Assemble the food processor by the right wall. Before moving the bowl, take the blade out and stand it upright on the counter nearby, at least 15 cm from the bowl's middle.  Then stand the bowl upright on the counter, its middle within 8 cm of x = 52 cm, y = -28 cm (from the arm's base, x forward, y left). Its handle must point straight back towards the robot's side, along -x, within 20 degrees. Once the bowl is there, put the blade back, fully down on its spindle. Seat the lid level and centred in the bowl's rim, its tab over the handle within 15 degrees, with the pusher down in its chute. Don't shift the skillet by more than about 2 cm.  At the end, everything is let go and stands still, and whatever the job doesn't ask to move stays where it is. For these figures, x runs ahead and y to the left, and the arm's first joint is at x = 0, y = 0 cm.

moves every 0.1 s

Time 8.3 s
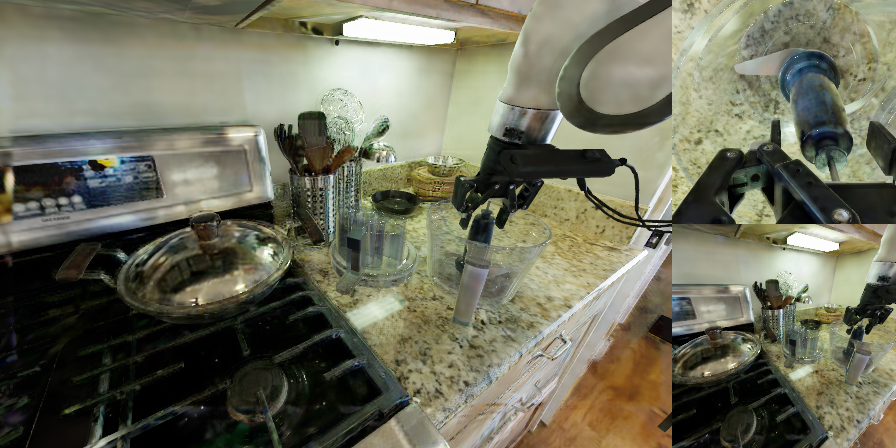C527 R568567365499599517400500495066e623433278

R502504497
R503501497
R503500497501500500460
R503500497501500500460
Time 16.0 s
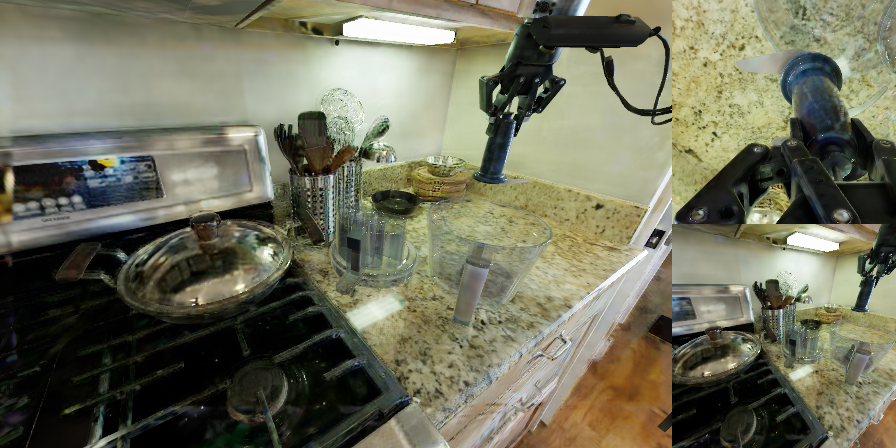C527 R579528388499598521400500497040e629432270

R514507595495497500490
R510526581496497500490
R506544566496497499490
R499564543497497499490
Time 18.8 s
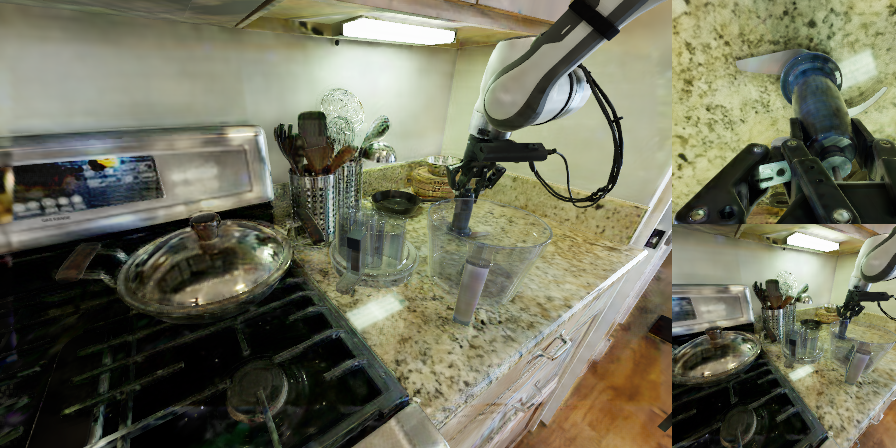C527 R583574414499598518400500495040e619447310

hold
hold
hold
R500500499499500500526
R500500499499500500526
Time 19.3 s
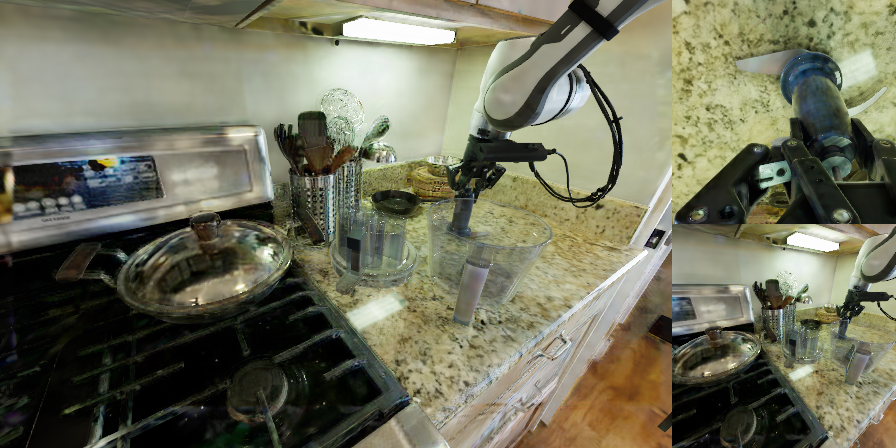C527 R583574414499598518400500495043e619447310

R500499499499500500526
R501500498499500500519
R501491496499500500509
R501480496
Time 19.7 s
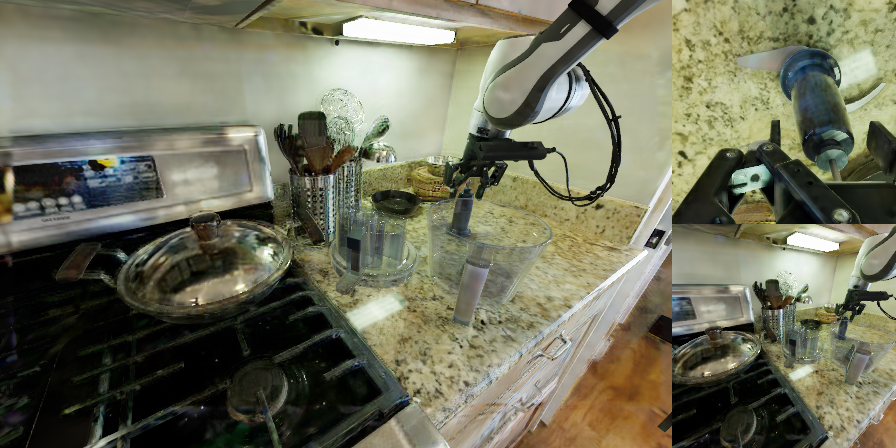C527 R583573415499598518400500495066e619447310

R500455495
R498432493
R485431472497497501478
R472440452495495501478
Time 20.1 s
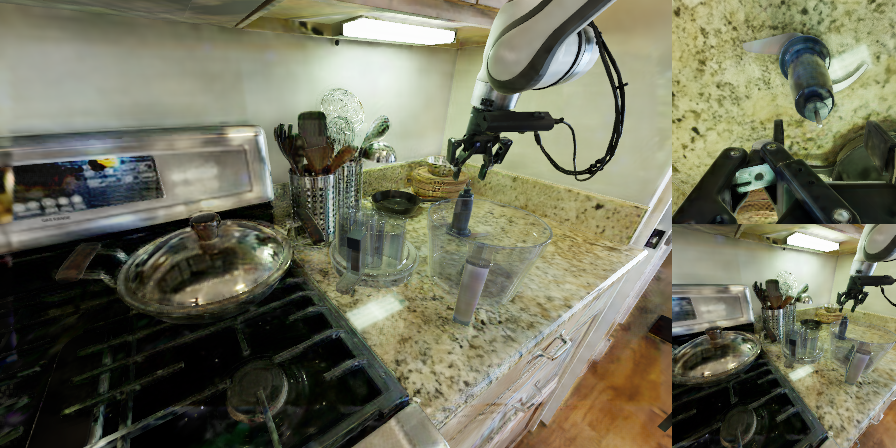C527 R581557414500599517400501495057e621442303

R460465432494493501482
R454486420493493500492
R454501414493493500500
R456506413493494500500
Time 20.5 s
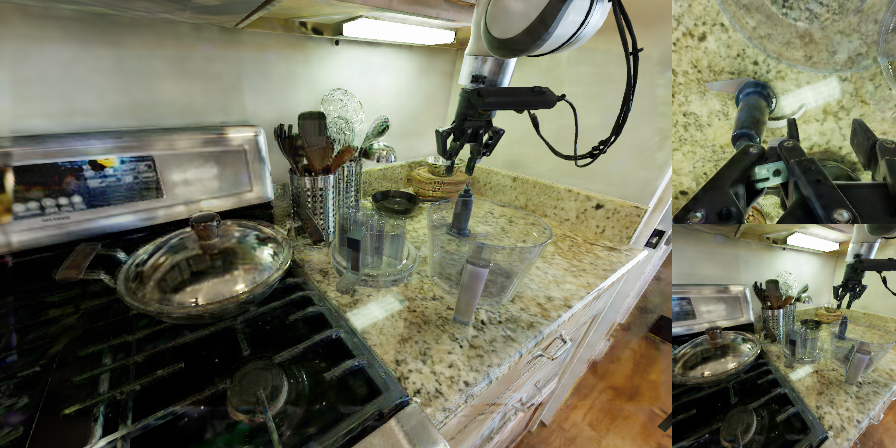C527 R568551397499599511401500488044e620438294

R458505414493495500500
R459503415493495500500
R463501421494495499500
R466500427495496499500
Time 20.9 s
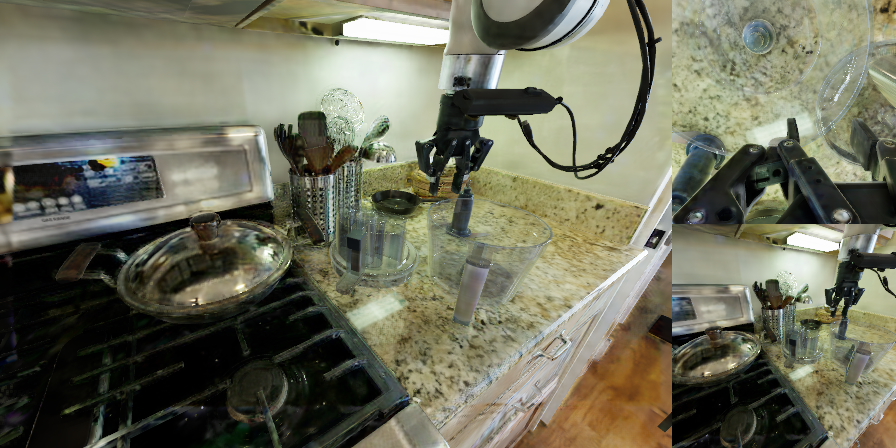C527 R550553371500600503402500480044e619436286

R477500444496497500500
R486500459497499500500
R498500476
R504500486
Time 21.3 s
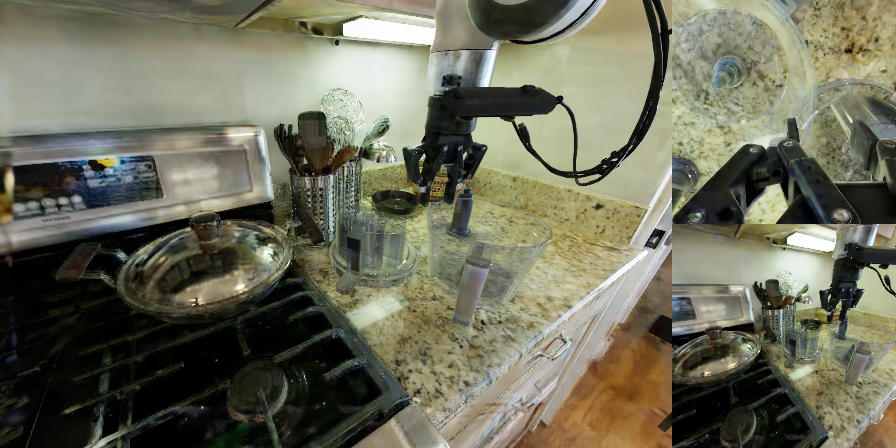C527 R543553360500600500403501477044e618435283

R506500491
R506500492
R506499492
R505499493
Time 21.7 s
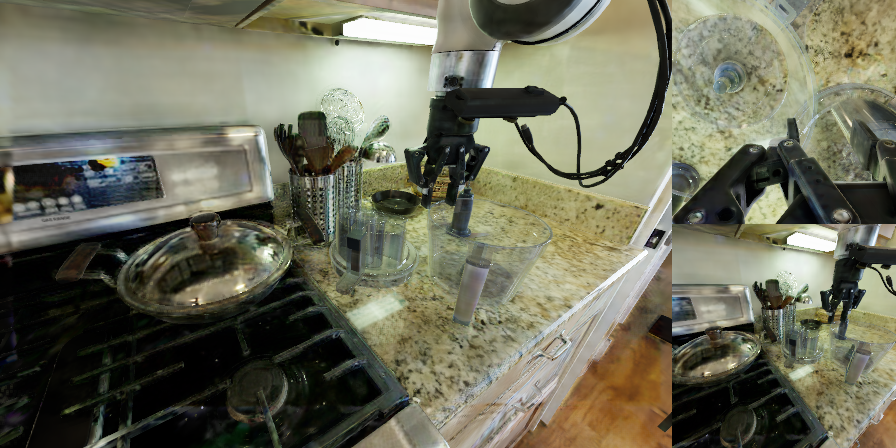C527 R544553359500600500402500478044e618435282

R504498496
R502499498
hold
hold
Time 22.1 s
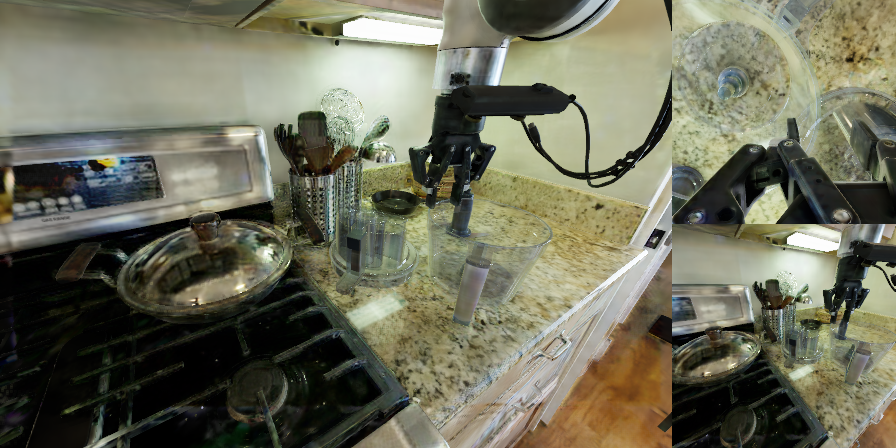C527 R545552358500600500402500479044e619434280

R499501502
R498501502
R498501502
R498501502
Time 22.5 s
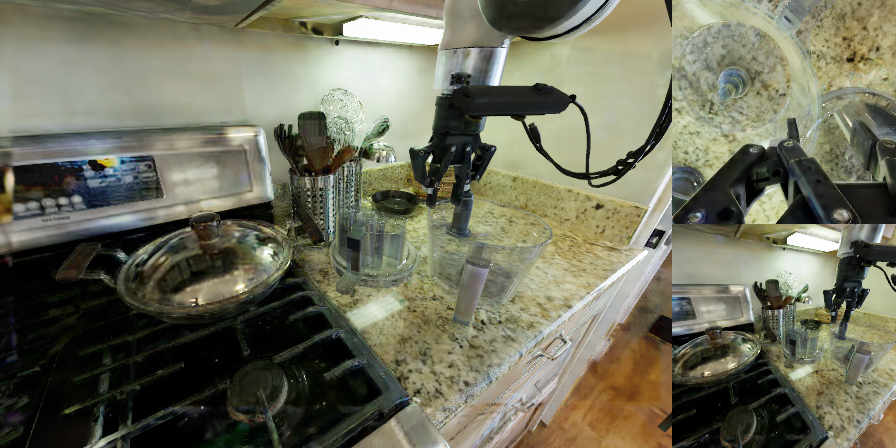C527 R545552358500600500402500479044e619434280

R498501502
R498501502
R498501502
R498501501
R499501501
R499502501
R499510501
R499518502
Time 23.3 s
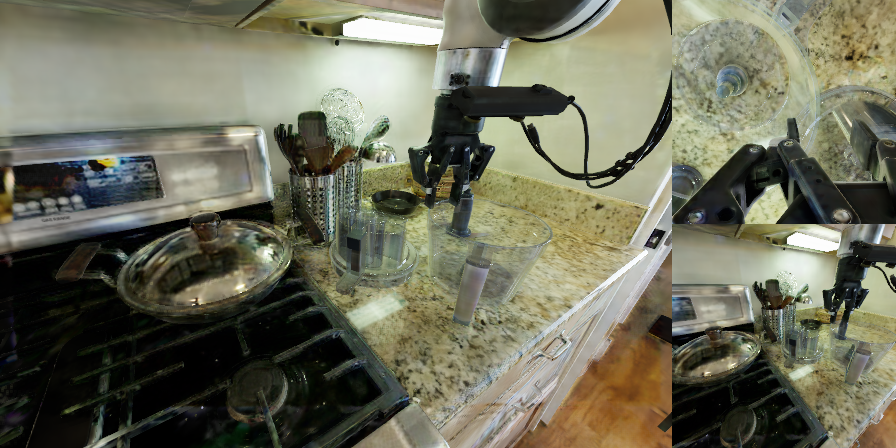C527 R545552358500600500402500479044e619434280

R499530501
R500539501
R501539501
R502535502
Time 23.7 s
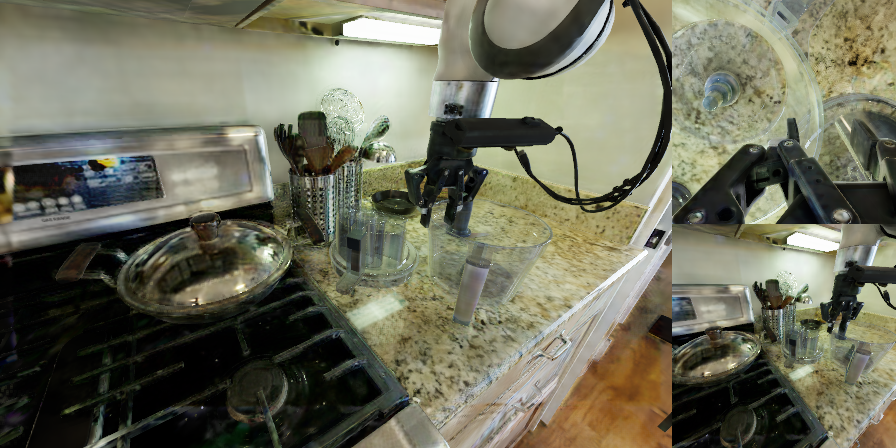C527 R544563358498600499402498479044e616436285

R502527503
R503521503
R503513503
R504507503
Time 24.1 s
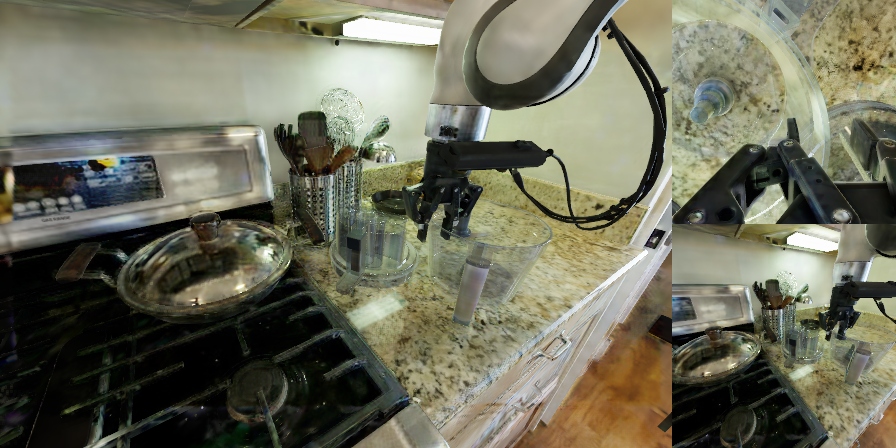C527 R544569358498600498402498479044e614438289

R504503503502499498460
R504501503502499498460
R504500503502499498460
R504500503502499498470
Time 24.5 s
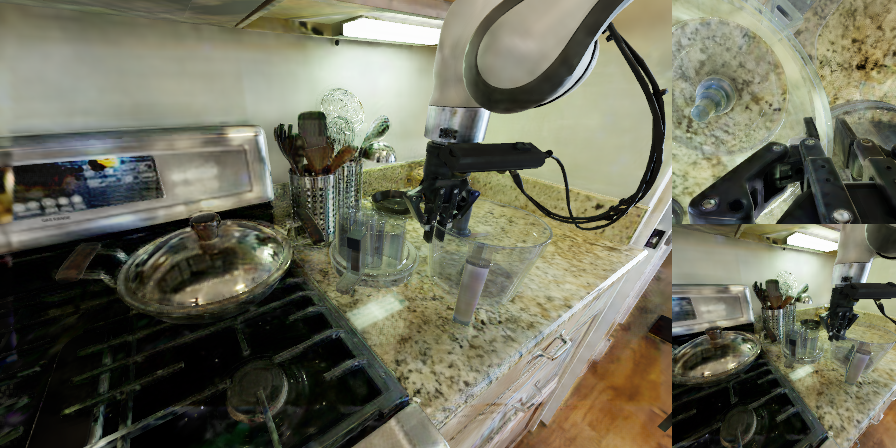C527 R544569358499600499402499479019e614438289

R503500502501500499481
R501499500501500500491
R501492500501500499491
R501485500501500497491
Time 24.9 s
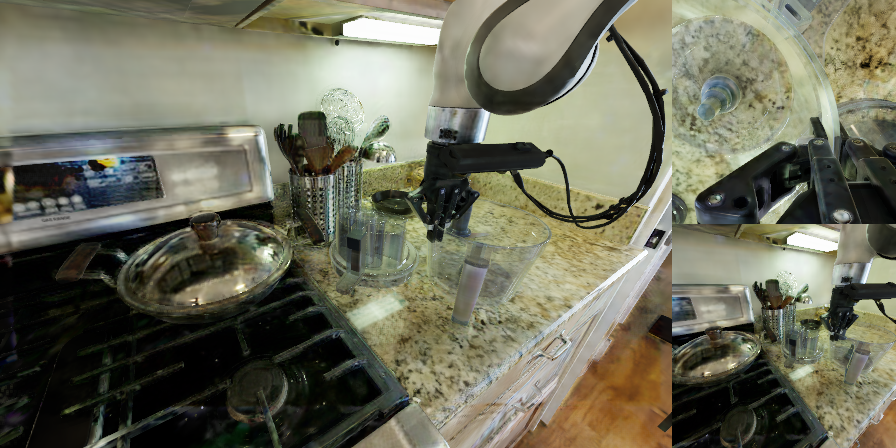C527 R545569359500600500402500479009e615438289

R506470499501498494491
R512455499502497492491
R534456497502490493492
R555462496502484495493
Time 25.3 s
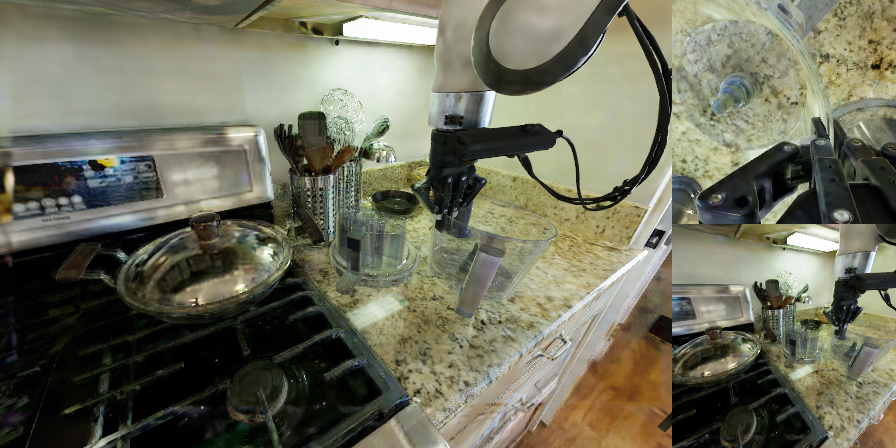C527 R549563359506600502404506474007e617436285

R576472497501478497493
R591479497501475497493
R594482502501473499493
R591483506501472501493
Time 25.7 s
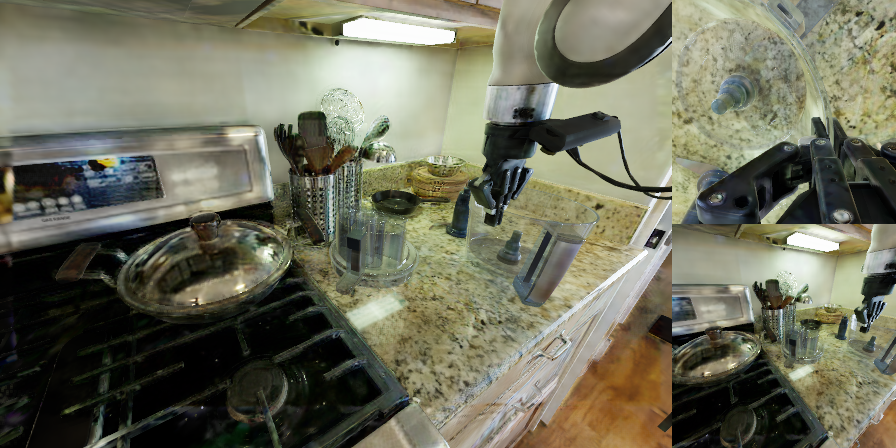C527 R574562360509600502412509452007e625433276

R586483513502470502493
R581484520502470502493
R577485529503469502493
R574486536503469501493
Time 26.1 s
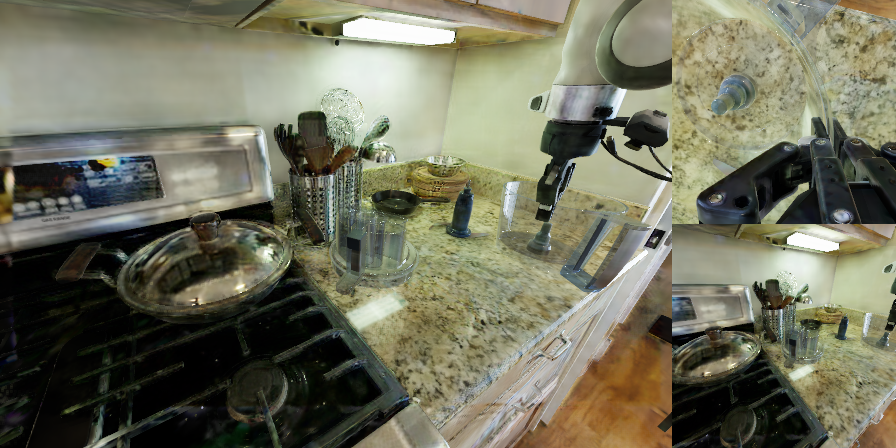C527 R600562366506600503429507430007e632432271

R569487544503469501493
R565487550503470501493
R554489552503473501493
R545490554503476500493
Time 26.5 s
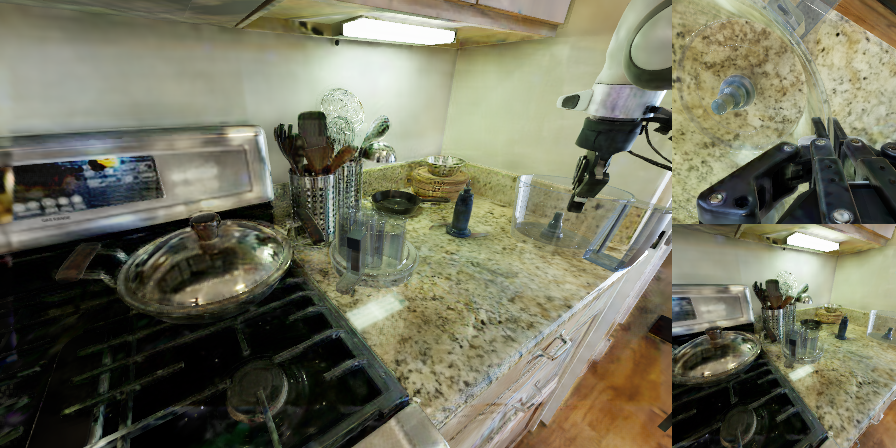C527 R621562375505600506451507413007e635432274

R528498547502482500493
R515505539502488501493
R504508529502493502493
R498507522502496502493
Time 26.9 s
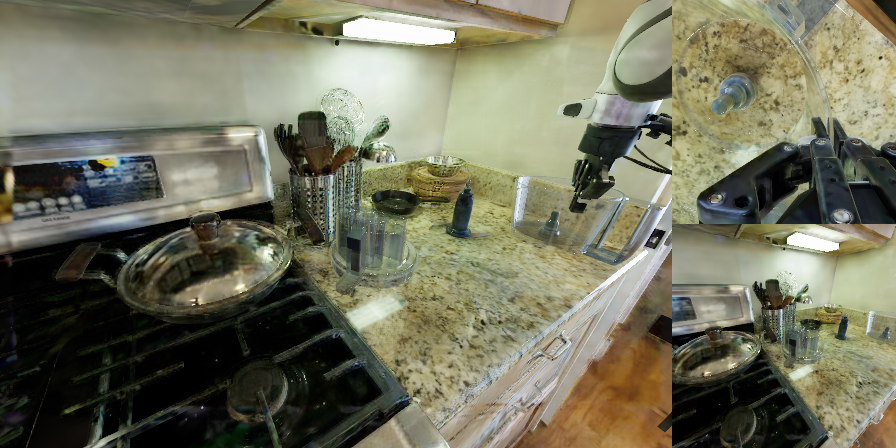C527 R627565382505600506460507408007e634433281

R497502519502497502493
R497500516502498502493
R497500513501498502493
R497501512501498502493
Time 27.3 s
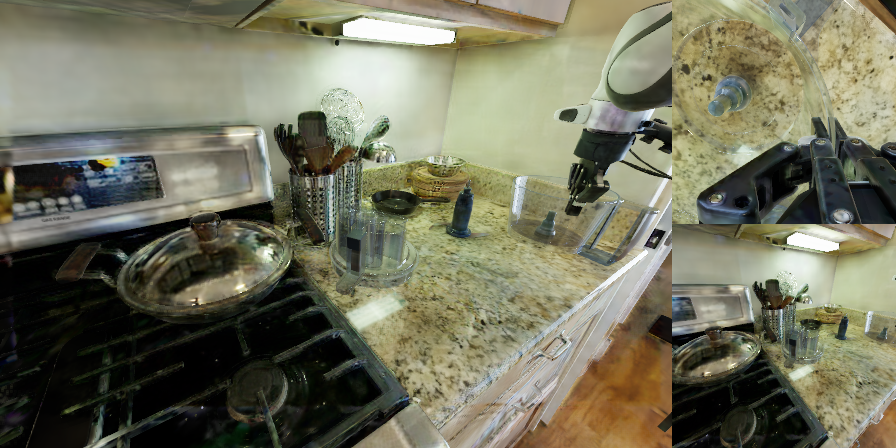C527 R627568383505600507462508408007e633434284

R497501512
R497501512
R497500511
R497499510
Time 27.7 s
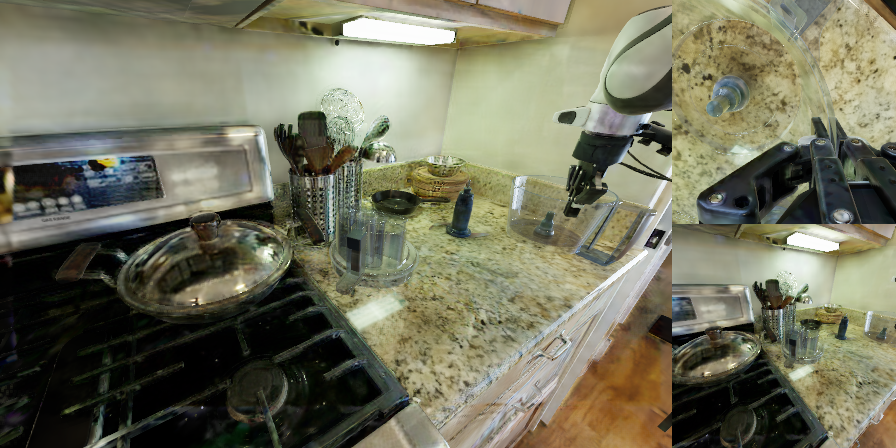C527 R627569384505600508462509408007e632434285

R497498510
R497498510
R497498510
R497498509
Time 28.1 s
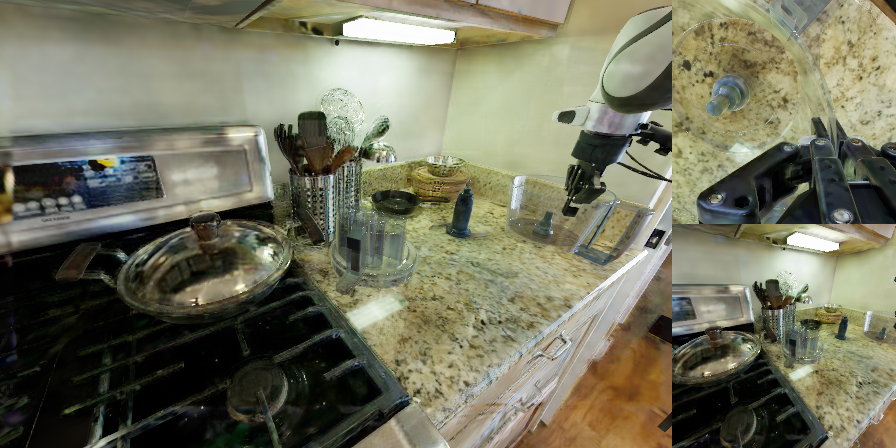C527 R627569385504600508462509408007e632434286

R498499507
R499499504
hold
hold
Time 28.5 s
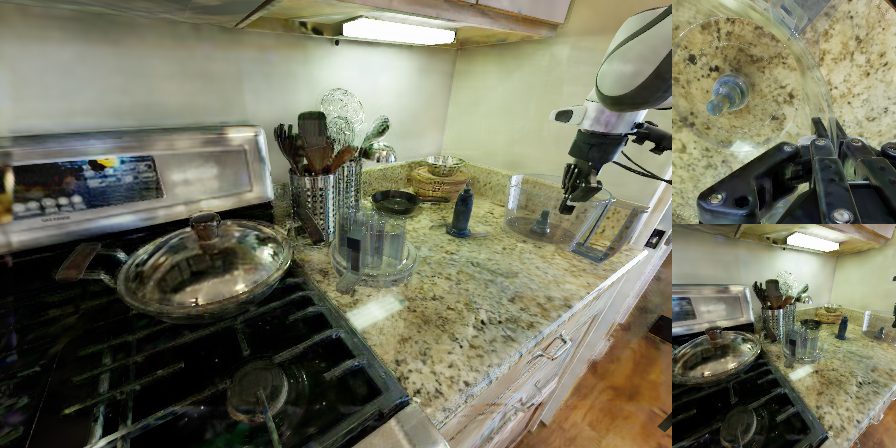C527 R626569387503600508463509407007e632435287

R500499498
R500499498
R500499498
R500499498
R500499498
R500499498
R500499498
R500499498
R500499498500500500533
R500499498500500500533
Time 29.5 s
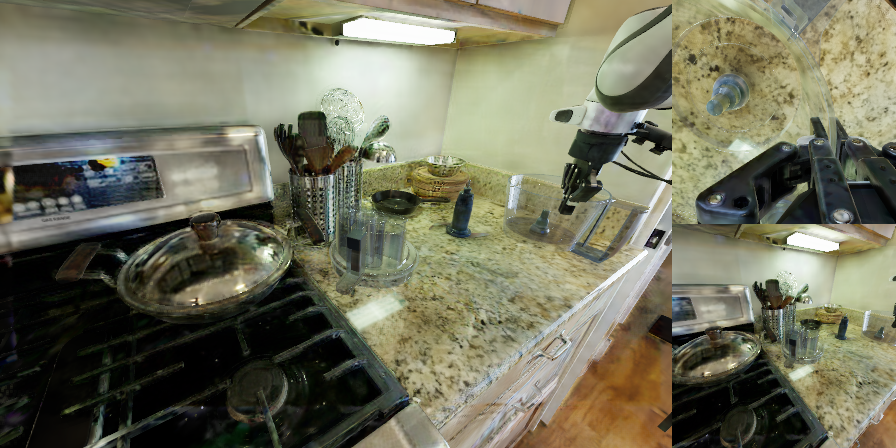C527 R626569387503600508463509407014e632435287

R500499498500500500531
R500499498500501500520
R500490498499501501510
R500482497497501501500
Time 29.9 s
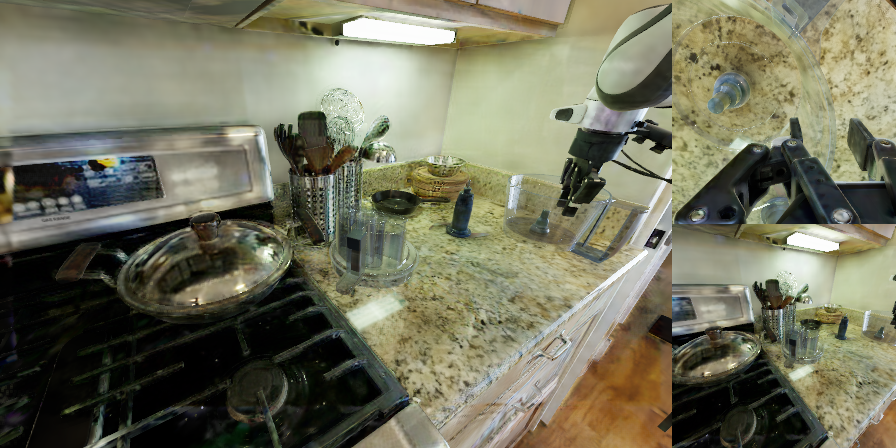C527 R626568387503600508463508407039e632434286

R497461499495503503531
R494443502493505504531
R477449513495517506528
R462462523497528507518
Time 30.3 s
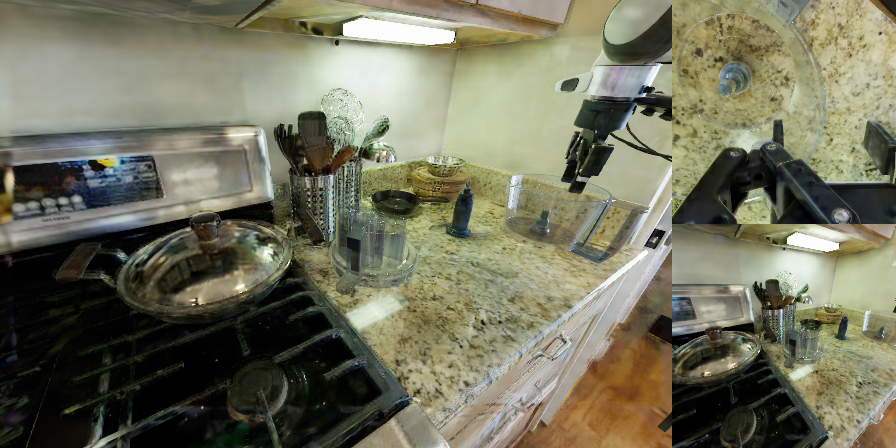C527 R623553388499600504455503411067e633433281

R449485531500537506508
R443502535500541505500
R441512538501544504500
R441516543502545504500
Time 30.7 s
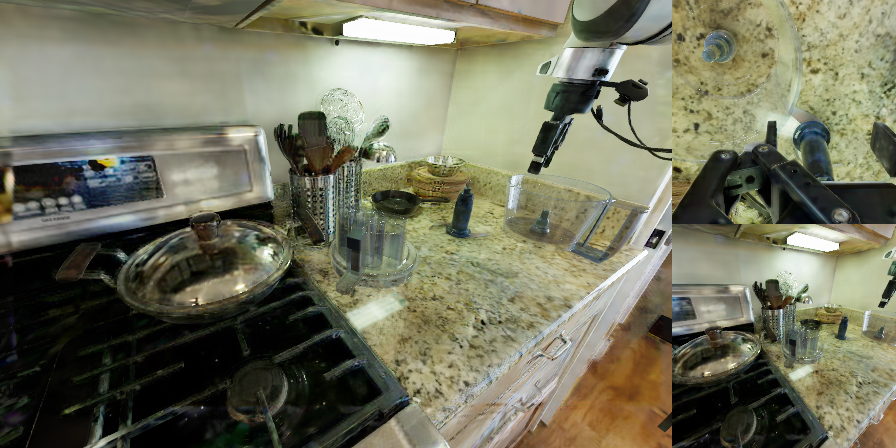C527 R607549396494600507423500436071e630434285

R441516546504545503500
R442516547505545502500
R448515544505541501500
R455514540505536500500
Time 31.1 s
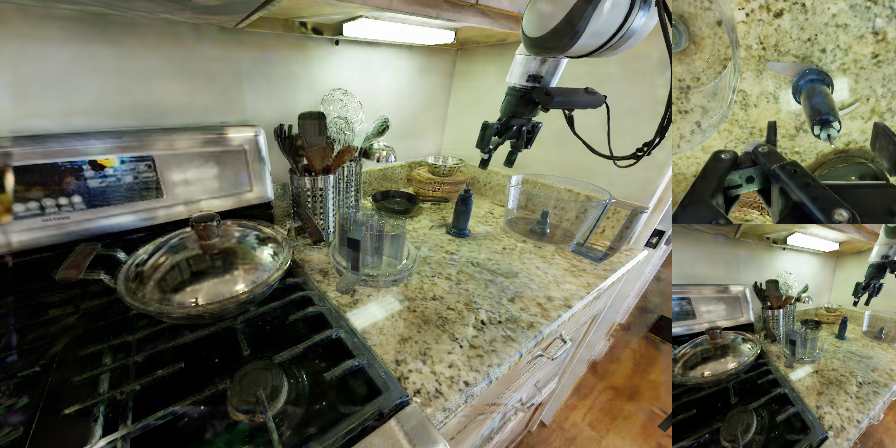C527 R590551406494599513404498474071e624437293

R469513533504527499500
R479512527503520498500
R490510520503512497500
R497509515502507497500
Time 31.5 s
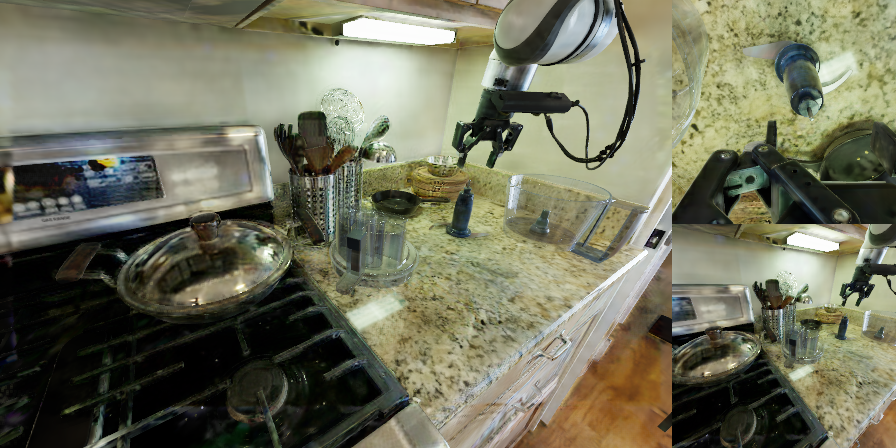C527 R583551411496599516400497492071e620440298

R501509511502504497500
R502509509502502497500
R502509508501502497500
R502509508501501497500
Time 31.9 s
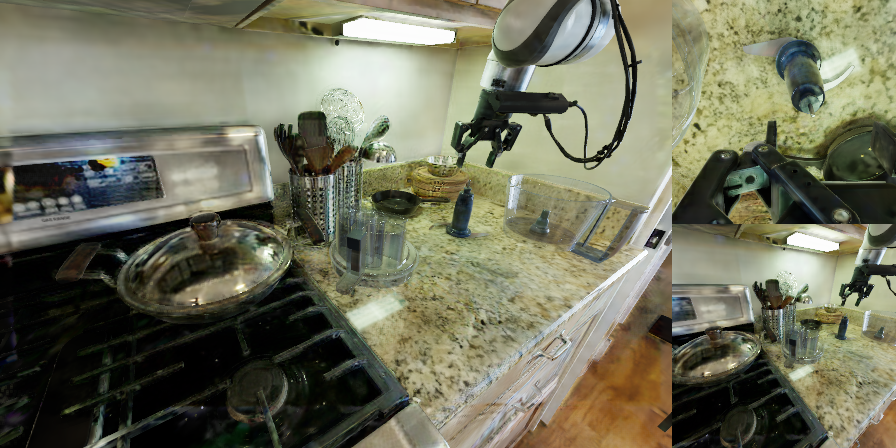C527 R583552412497599516400498494071e619440298

R501508507501501497500
R500506505
R499503503
hold
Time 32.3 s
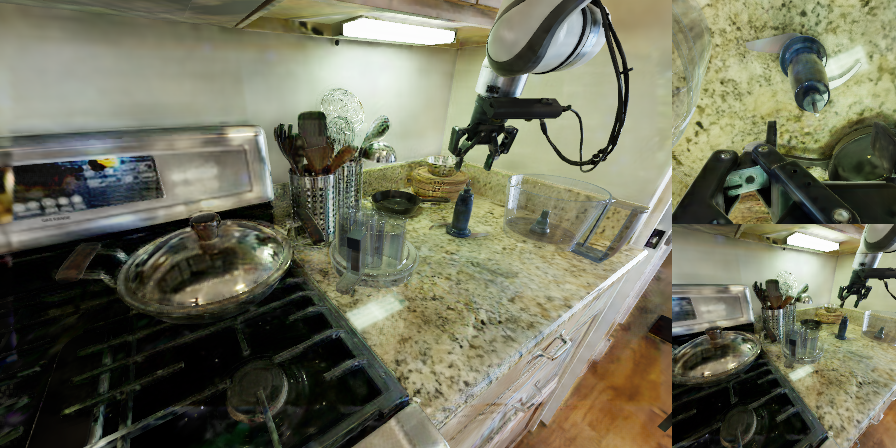C527 R583554414499599517400500495071e618441300

hold
R501498499
R501499499
R501499498
R500499498
R500499498
R501499498
R501499498
R500499498
R501510498500500500495
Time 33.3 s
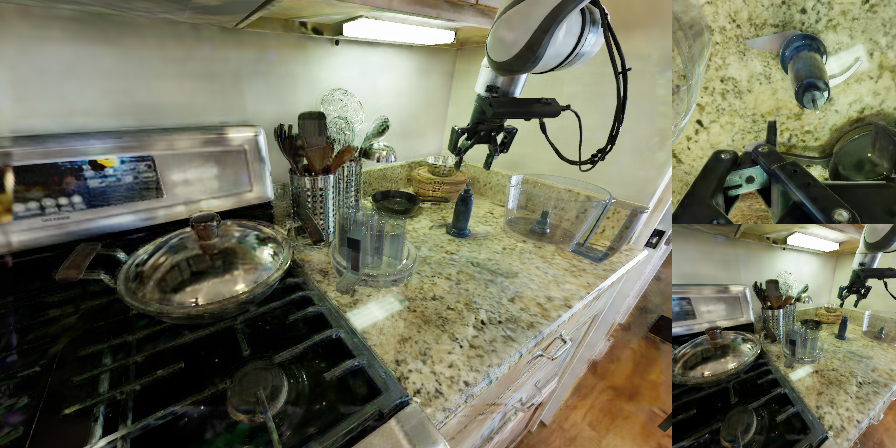C527 R583554415499598517400500495070e618442300

R501520499500500500495
R501537499
R500552500
R500554500
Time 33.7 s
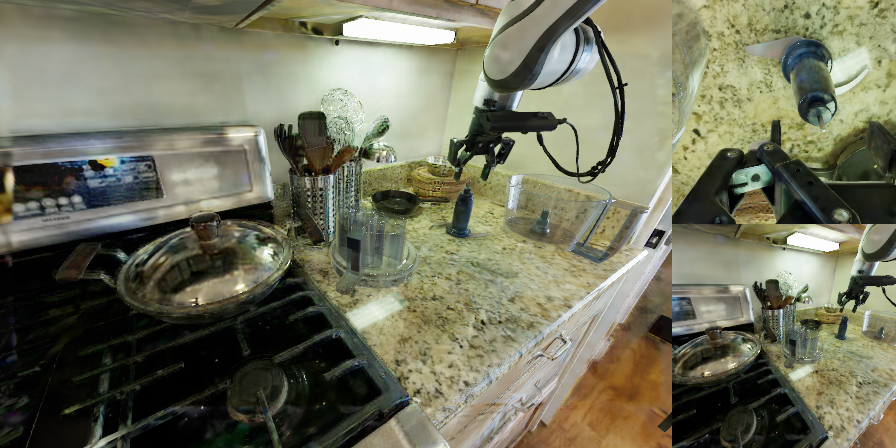C527 R583562414500599517400501495065e616443303

R499549500
R498538501
R497529501
R497518500
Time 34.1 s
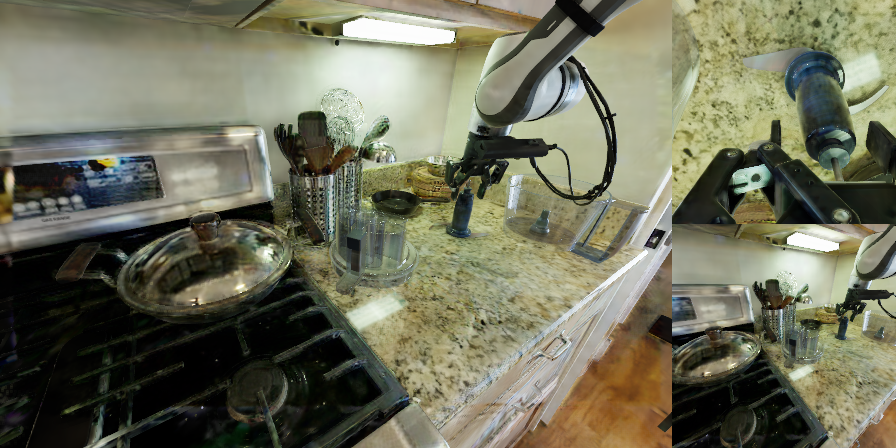C527 R584573414501598517400503494065e613447308

R497511500500501503500
R497507499500501503500
R496505499500501503500
R497504499500501503460
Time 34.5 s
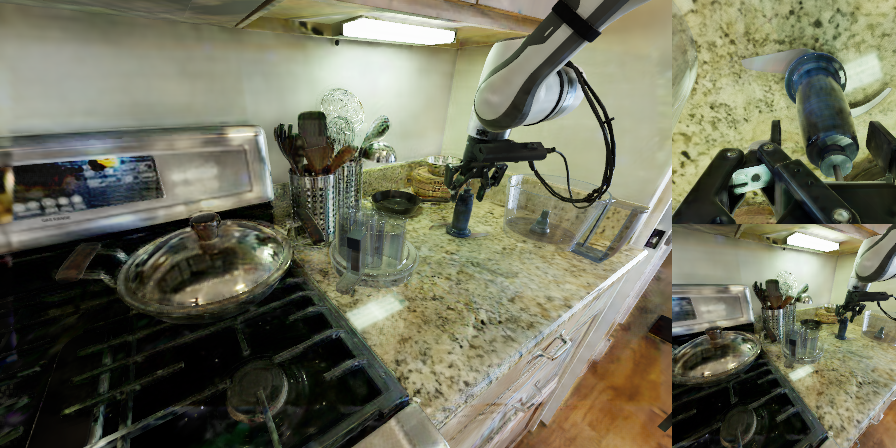C527 R584574414502598517400503494065e613448309

R497504499500501503460
R498504499500501503460
R499503499500500502460
R500502499500500501460
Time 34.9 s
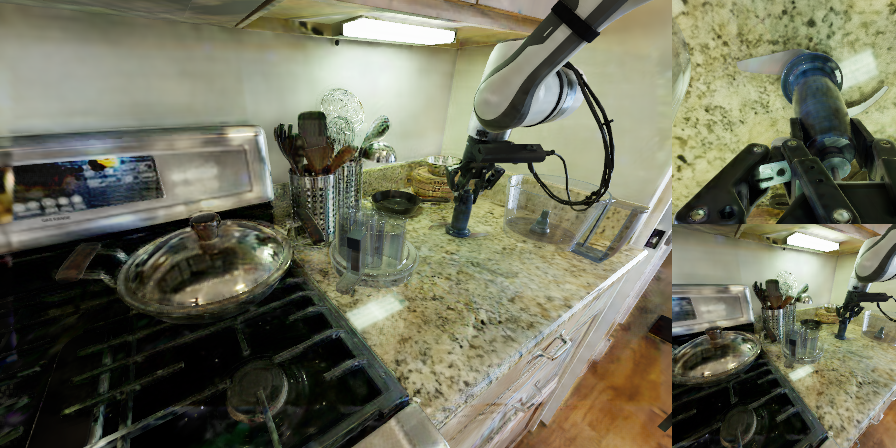C527 R583575415499598518400500496039e613448309

R500502499500499500461
R500491498499499500461
R500480498499499500461
R500454498
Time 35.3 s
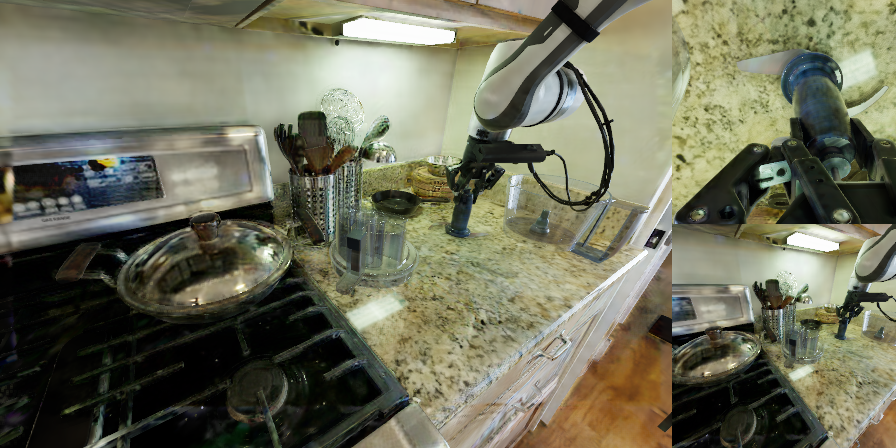C527 R583574415499598518400500495039e614447308

R500428498
R501405498
R502392498
R511391496
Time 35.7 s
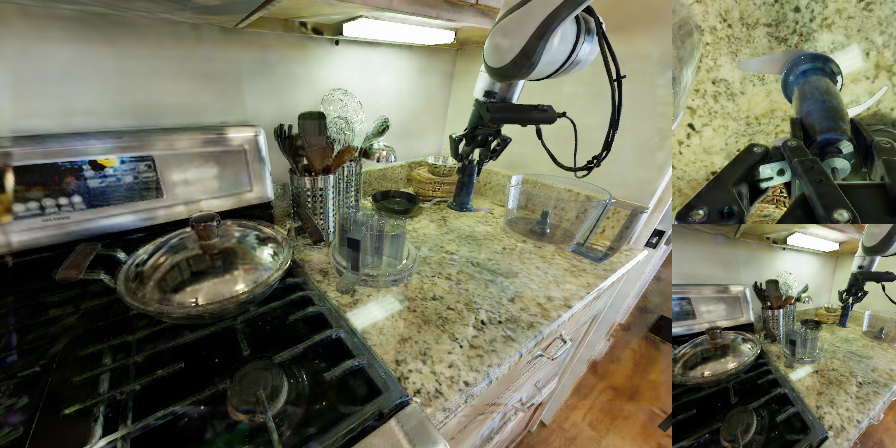C527 R582553415497598517400497495039e618442300

R519396495
R547423494500500497490
R571448493500500496490
R590473492500500496490
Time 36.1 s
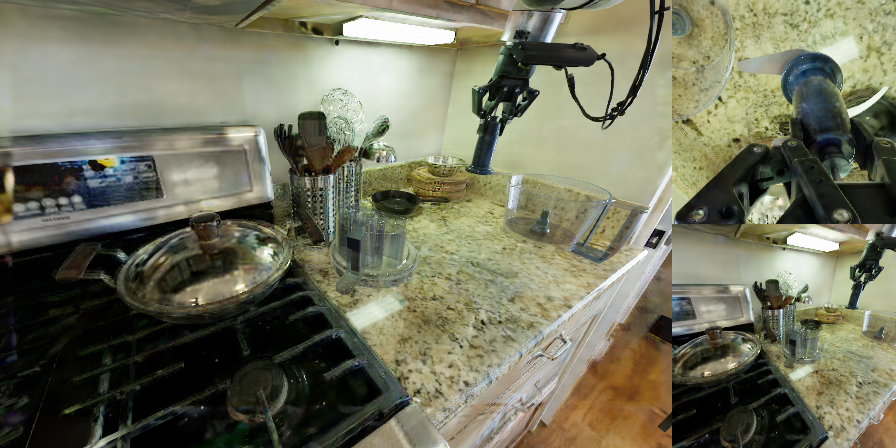C527 R592531415496598518400497495039e625436291

R598488488499500496490
R598494484499500497490
R594495483
R579502485
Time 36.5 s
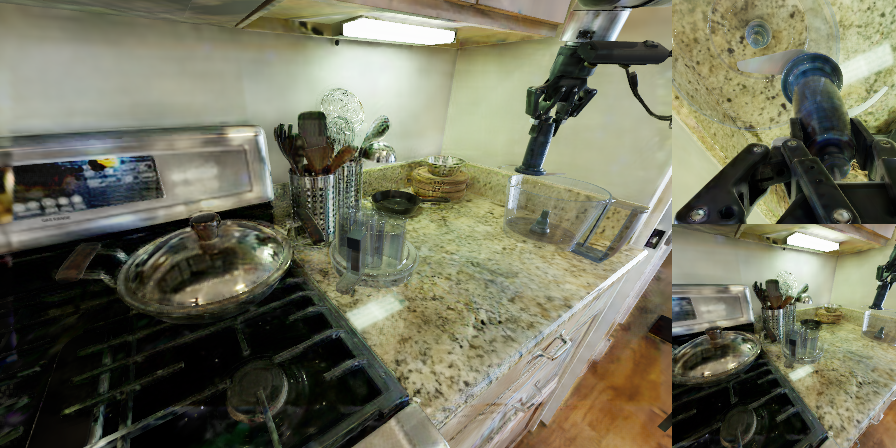C527 R622532413498599516400499495039e631435287

R566511487
R539516490
R518517493
R504508497
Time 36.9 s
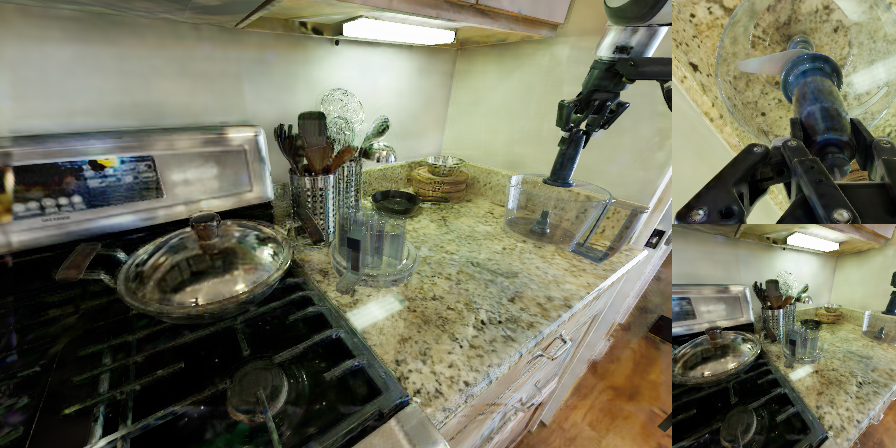C527 R635539409499599516400499495039e634434286

hold
R499495503
R499492503
R499492503
